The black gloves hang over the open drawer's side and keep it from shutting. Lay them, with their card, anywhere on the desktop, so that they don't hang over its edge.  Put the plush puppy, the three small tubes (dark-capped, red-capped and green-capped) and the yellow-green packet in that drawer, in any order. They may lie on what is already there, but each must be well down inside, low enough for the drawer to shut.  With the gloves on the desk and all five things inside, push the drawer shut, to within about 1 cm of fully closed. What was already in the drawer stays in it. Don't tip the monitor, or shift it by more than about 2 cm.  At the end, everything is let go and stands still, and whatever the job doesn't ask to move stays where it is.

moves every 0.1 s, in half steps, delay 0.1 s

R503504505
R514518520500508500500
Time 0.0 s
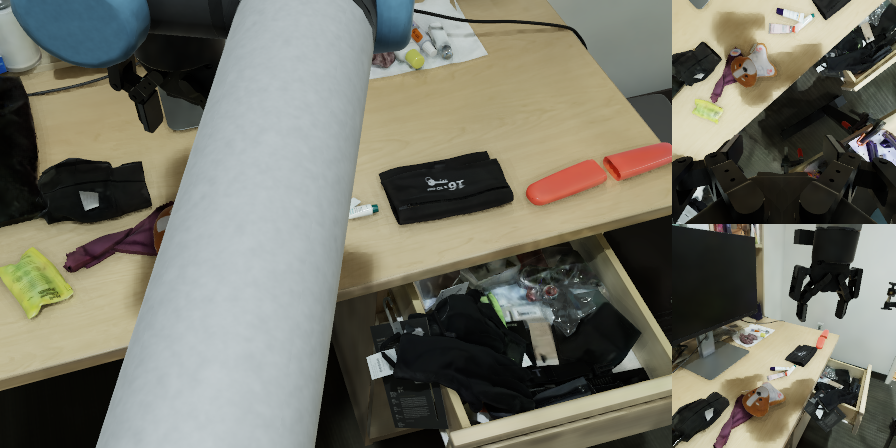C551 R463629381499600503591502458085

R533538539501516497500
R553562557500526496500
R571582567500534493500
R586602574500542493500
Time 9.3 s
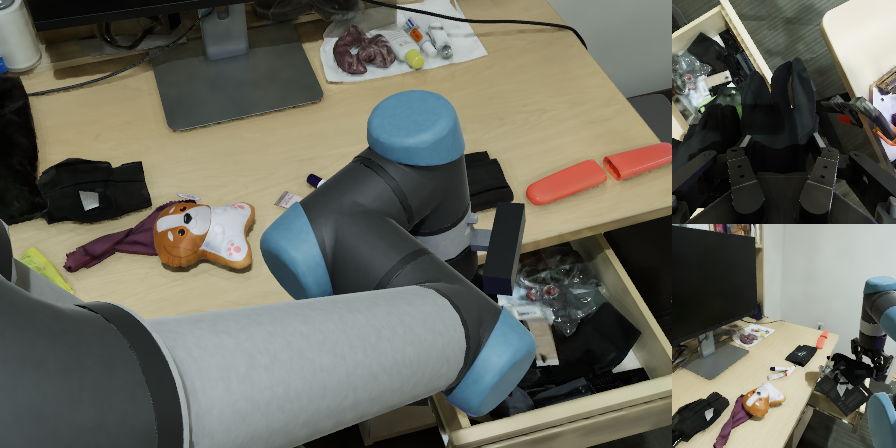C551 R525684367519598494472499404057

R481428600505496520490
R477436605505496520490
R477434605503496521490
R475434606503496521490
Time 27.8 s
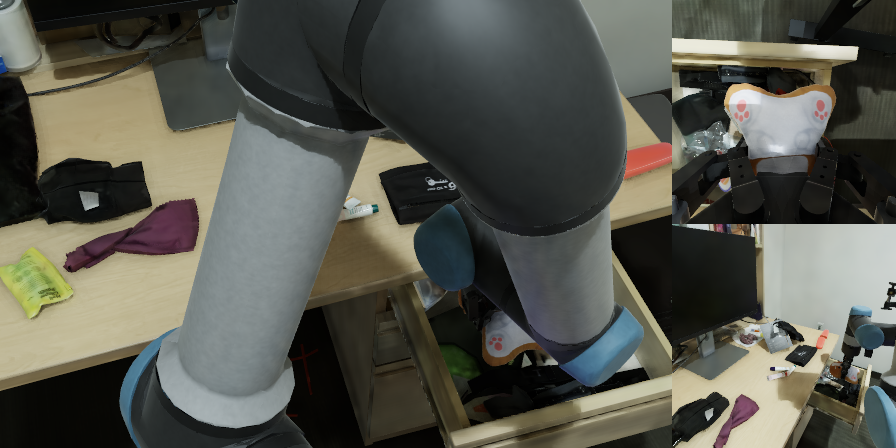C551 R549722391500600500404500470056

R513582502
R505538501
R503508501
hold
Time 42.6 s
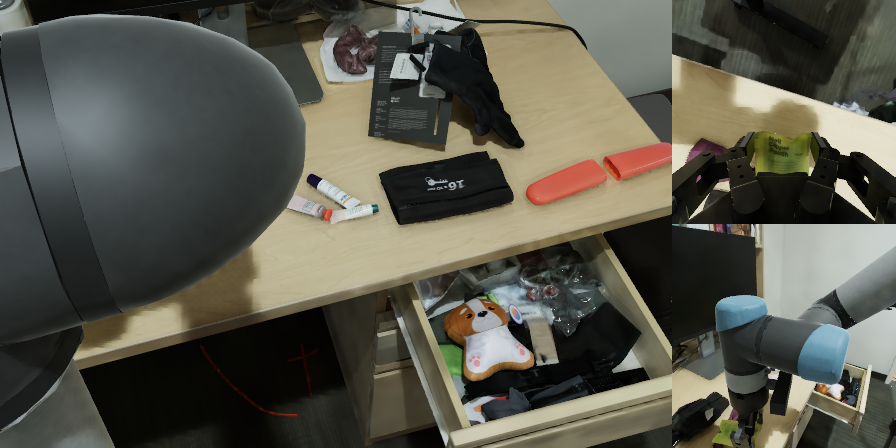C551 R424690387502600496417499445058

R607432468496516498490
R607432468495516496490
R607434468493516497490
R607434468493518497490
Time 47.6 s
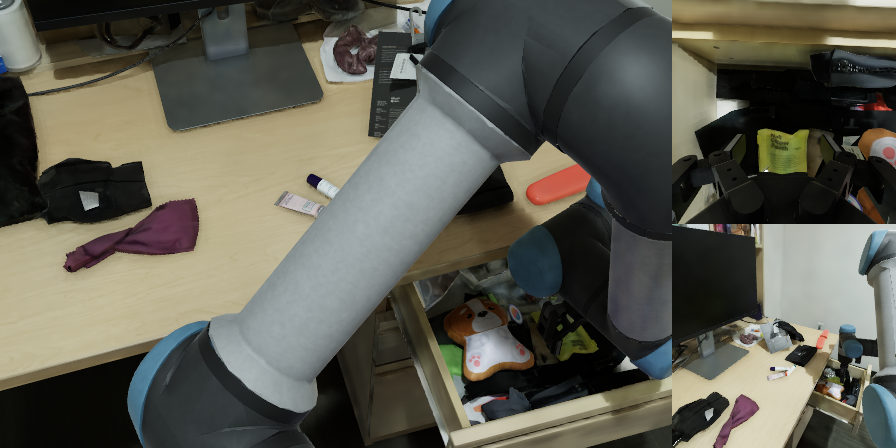C551 R583753401504599487405500470082

R500476500
R497450499
R496432498
R480408493
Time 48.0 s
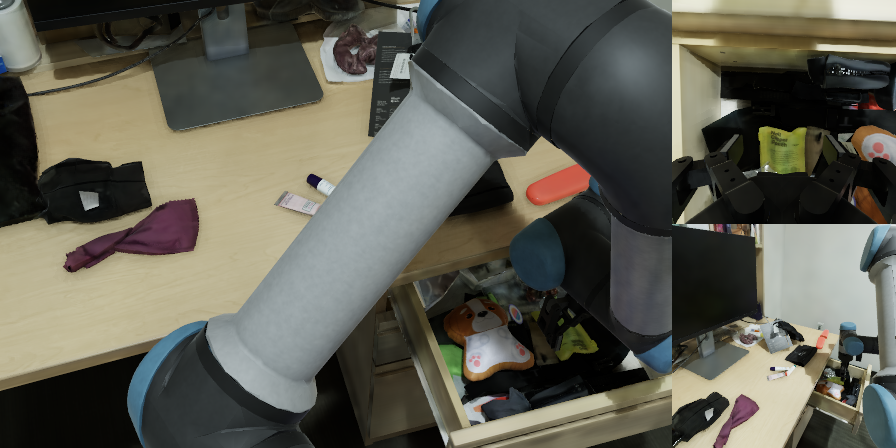C551 R583748401504599487405500470085

R463394489
R450386486
R446388484
R444390485
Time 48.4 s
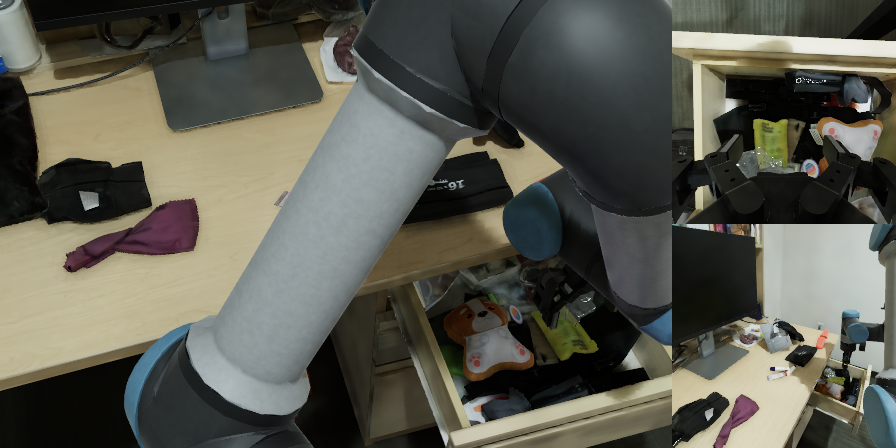C551 R576729399504599486405500470085

R443390483
R443388483
R443390483
R463430489
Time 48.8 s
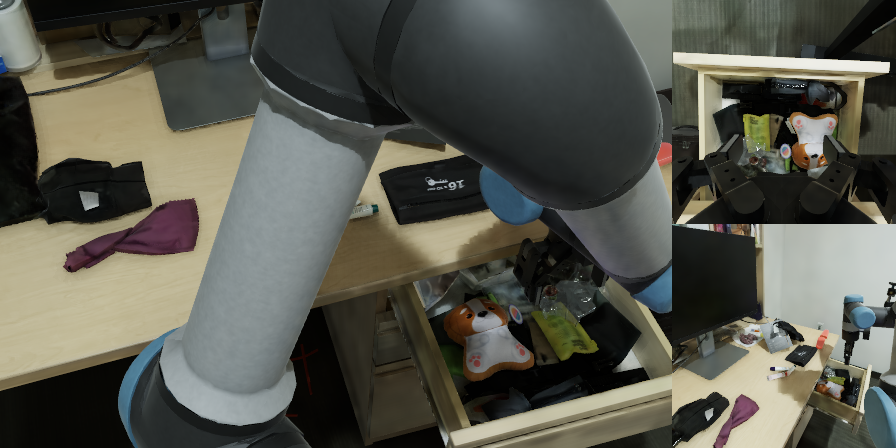C551 R566710396504599486405500470085

R484470496
hold
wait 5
R485498514500496500500
R447496551503482501500
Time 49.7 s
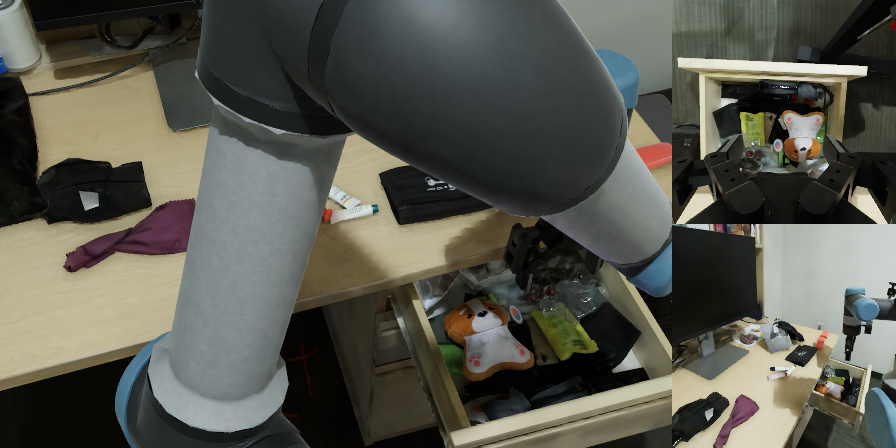C551 R563704395504599487405500470085

R390492596507464503500
R333488633510446505500
R283484644510436505500
R249482634511430507500
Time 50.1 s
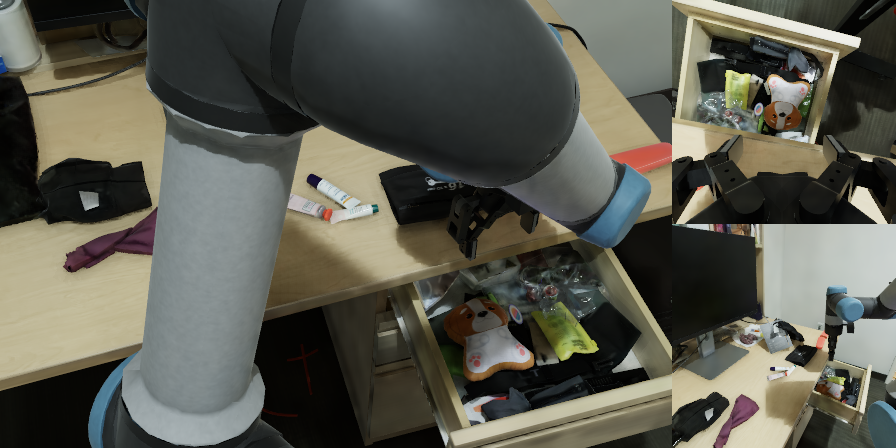C551 R541702412504600492414499448085

R237482609510432508500
R252484577508438509500
R293486547506450506500
R365490523503466505500
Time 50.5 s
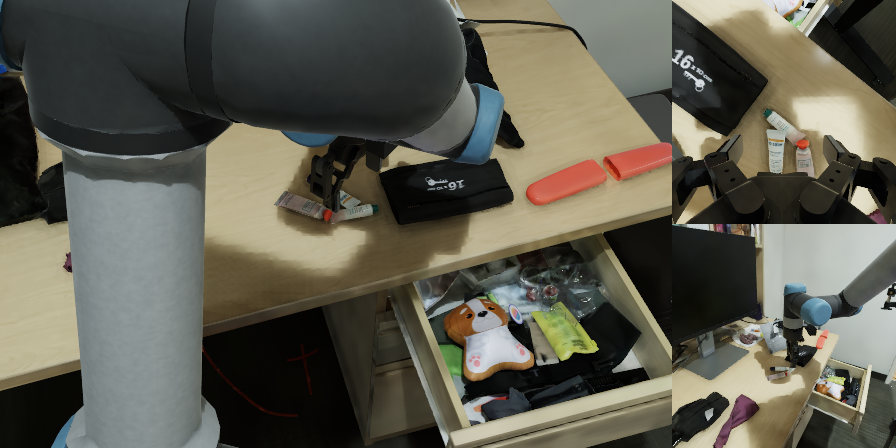C551 R495699430501600499442500418085

R439496511501484502500
R487498505
hold
hold
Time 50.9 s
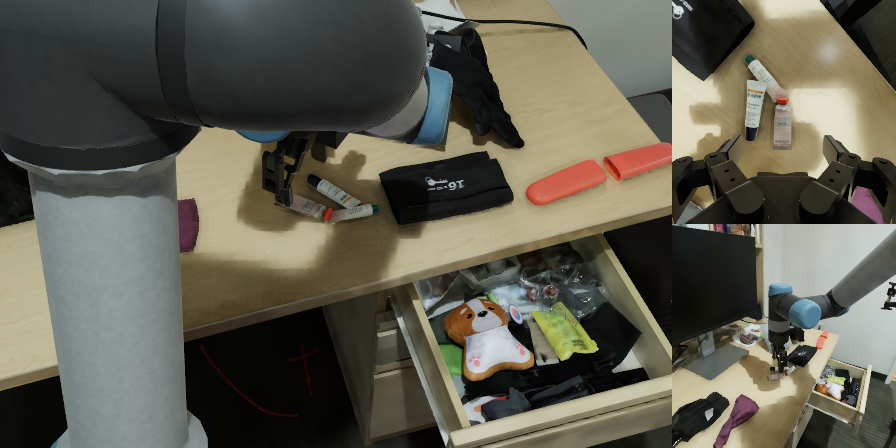C551 R483698432500600500451500413085

hold
hold
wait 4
R498510501500500500460
R497518499500500500460
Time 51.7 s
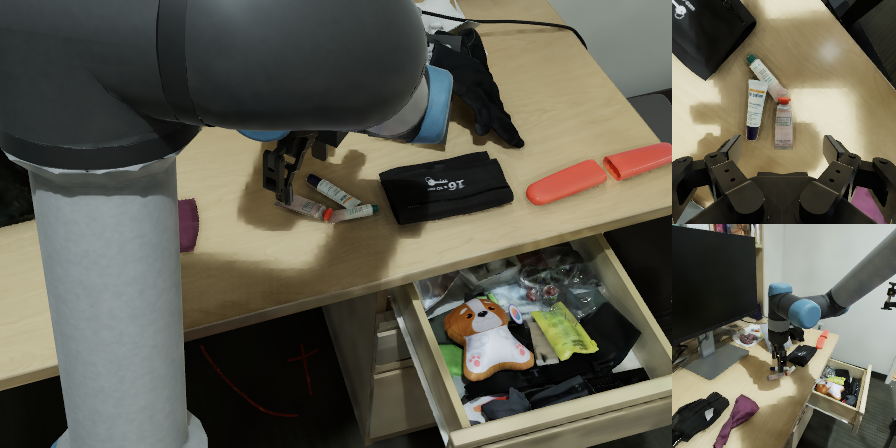C551 R483698433500600500451500413084

R496522500500500500460
R496520500500500500467
R496518500500500500483
R496516498500500500491
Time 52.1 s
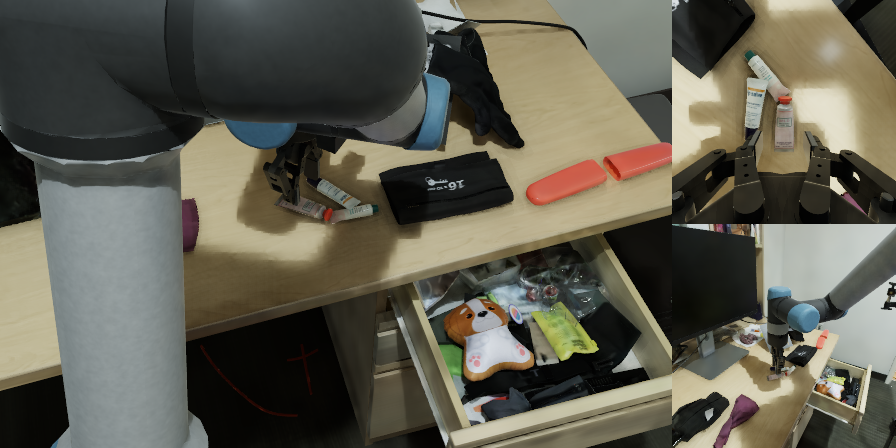C551 R483702433500600500451500413040

R498516497
R498514497
R498514497
R498512497
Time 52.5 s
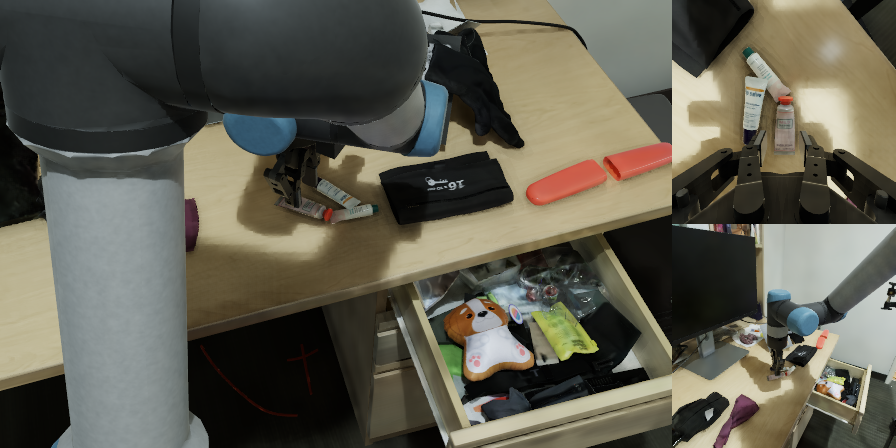C551 R482704433500600500452500413036

R498512497
R498512497
R500512496
R500510496
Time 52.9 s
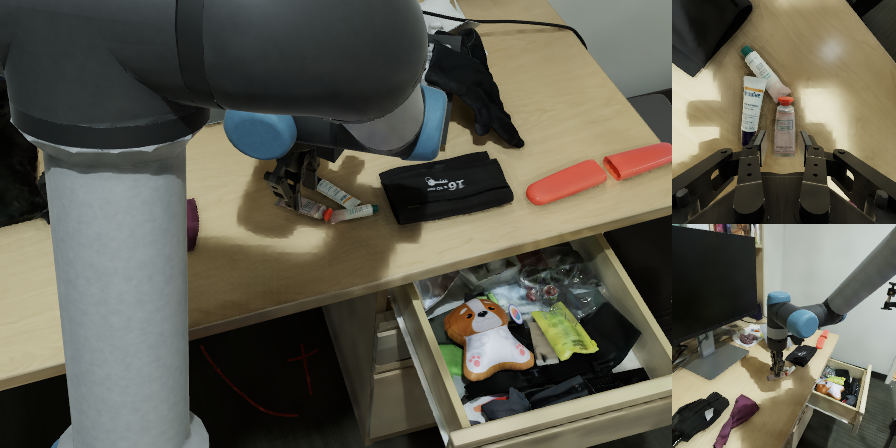C551 R482705433500600500452500413036

R500508496
R498508497
R499508498
R501508497
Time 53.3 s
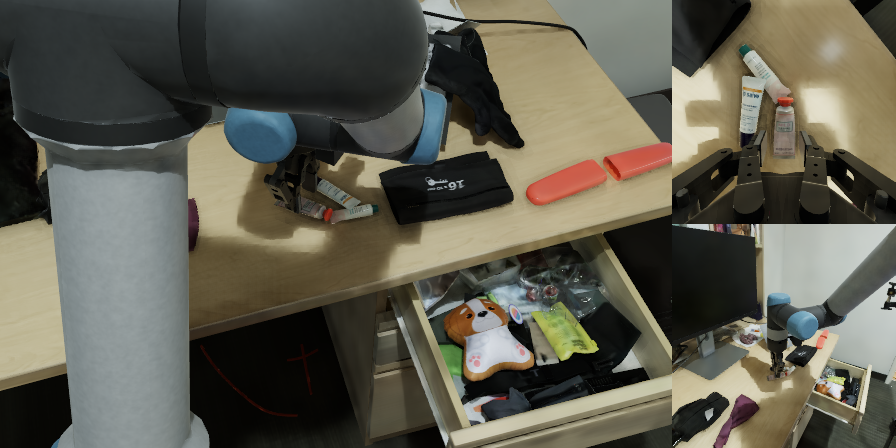C551 R482707433500600500452500413036

R501508497
R501508497
R501508497
R501508497
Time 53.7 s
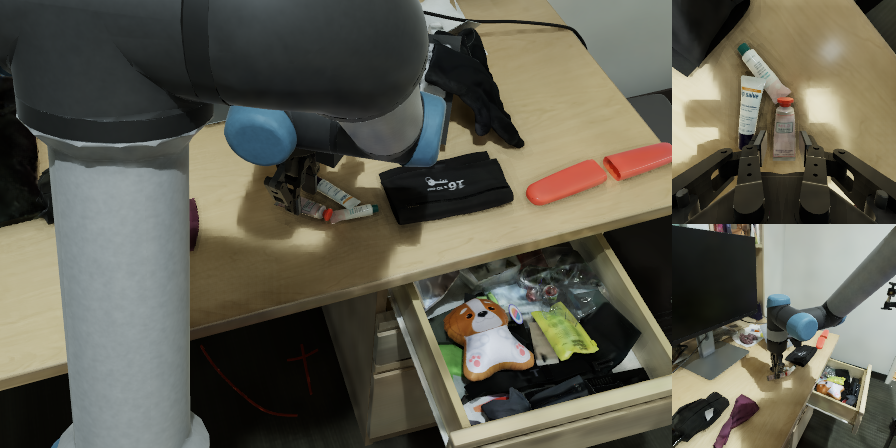C551 R482708433500600500452500412036

R500508496
R500508496
R500506496
R501504497
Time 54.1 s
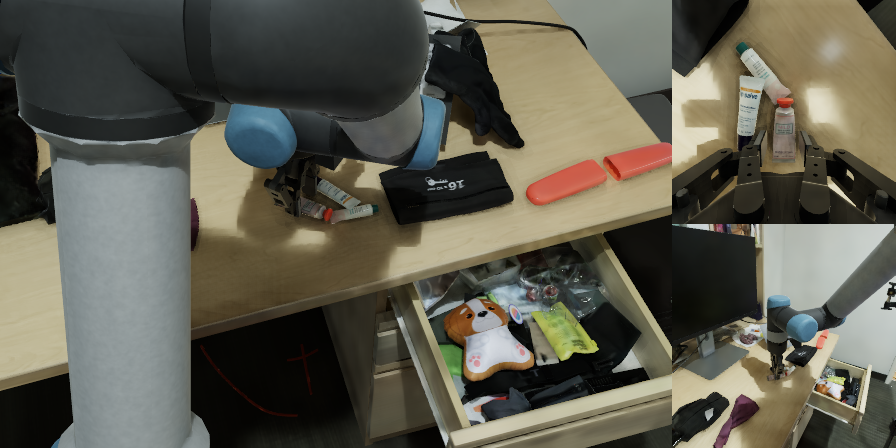C551 R482708433500600500452500412036

R501504497
R501504497
hold
hold
hold
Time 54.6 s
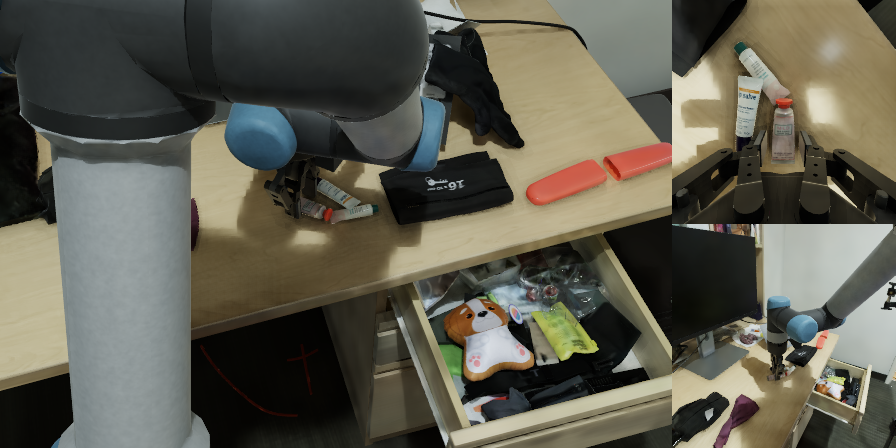C551 R482709433500600500452500412036

R500500500500502500464
R500500500500502500464
R500498500500500500465
R500498500500500500476
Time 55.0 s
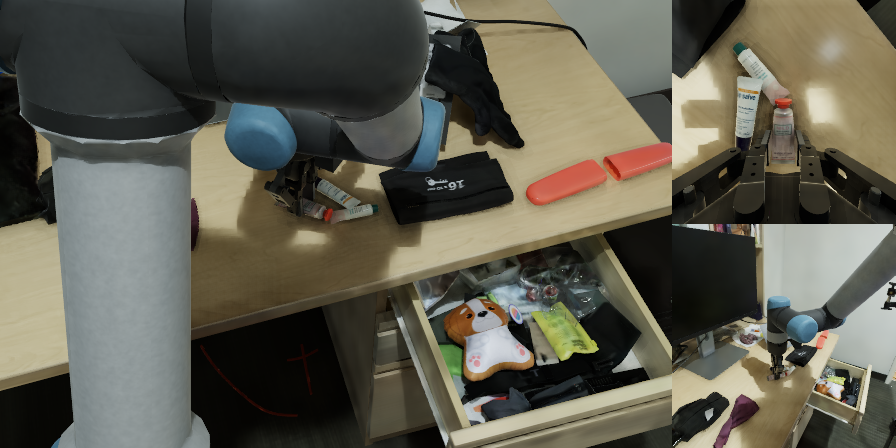C551 R482709433500600500451500413023

R500486500500500500477
R500474500500500500477
R511452491
R522440482
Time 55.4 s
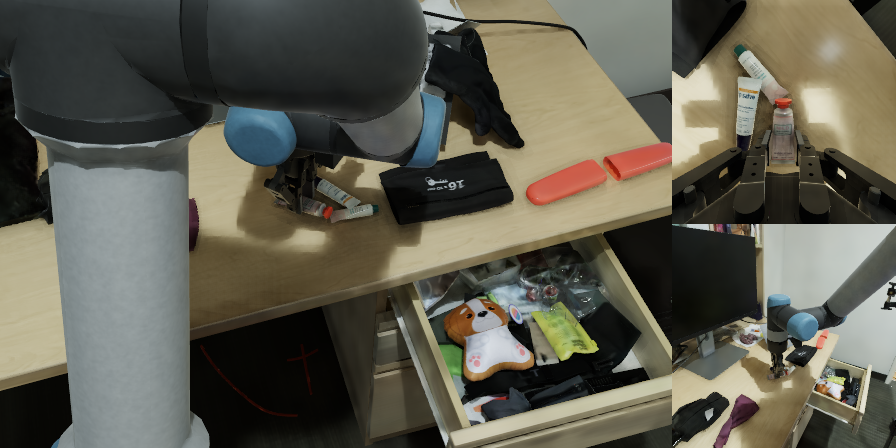C551 R482707432500600499451500413023

R547428458
R564428440
R577428426
R578430428
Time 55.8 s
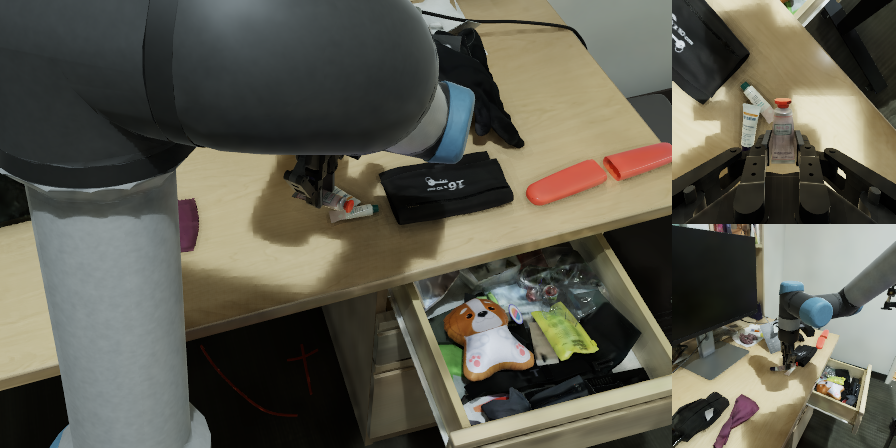C551 R491695424500600500451500413023

R577430426
R577428426
R576428424
R577430426
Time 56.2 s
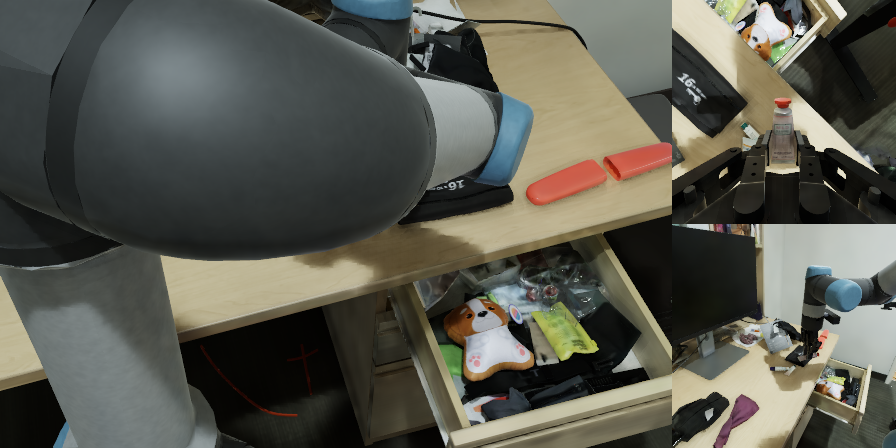C551 R505683411500600500451500413023

R577430426
R577430426
R576430424
R576432424
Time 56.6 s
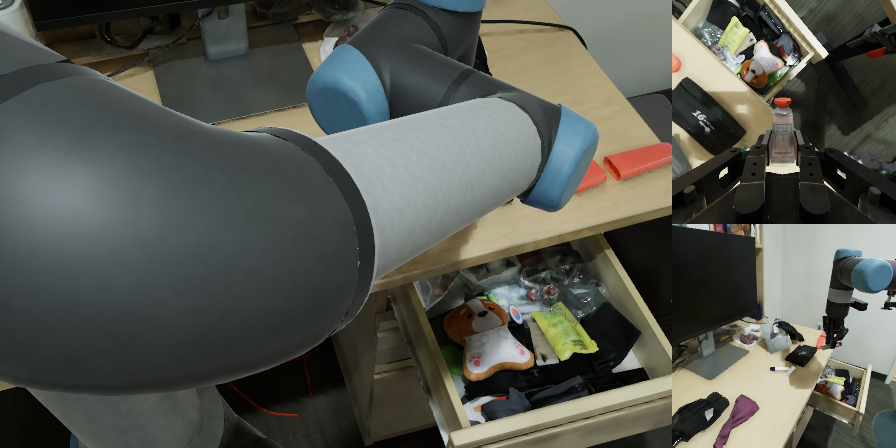C551 R519670397500600500451500413023

R577430426
R578428428
R549452454
R521476480
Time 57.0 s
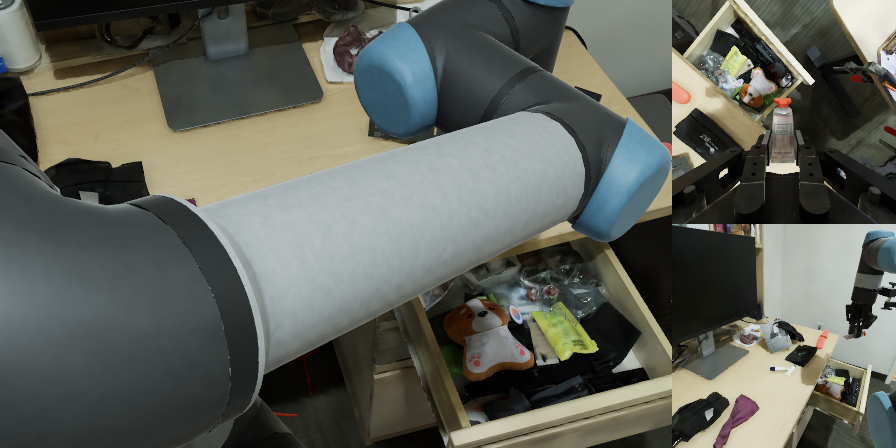C551 R532659384500600500451499413023

R501496502
R501496502
R501496502
R498496501
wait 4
R506502506
R524512516500506500490
R547526532500514500490
